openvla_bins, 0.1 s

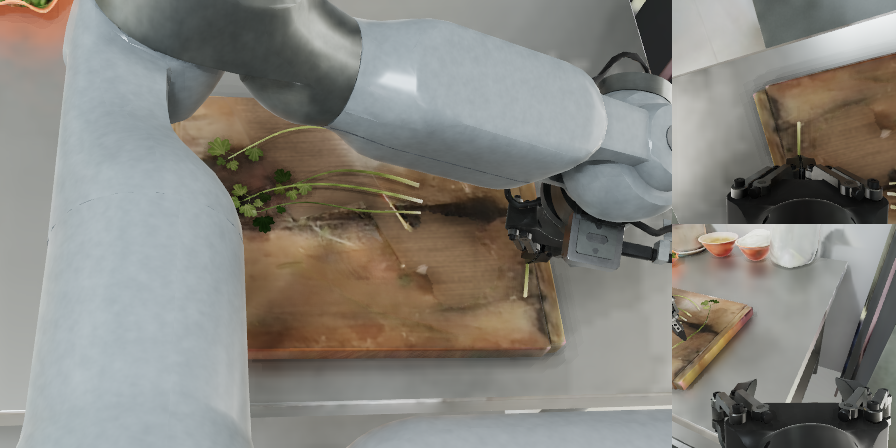R 510 68 857, -45 -38 81, 88 -34 33, 89. L 200 36 942, -4 33 94, -98 -18 2, 3. Camera 874, 16 -47 -87

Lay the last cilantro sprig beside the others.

128 128 128 128 128 128 255 127 126 127 128 127 125 1
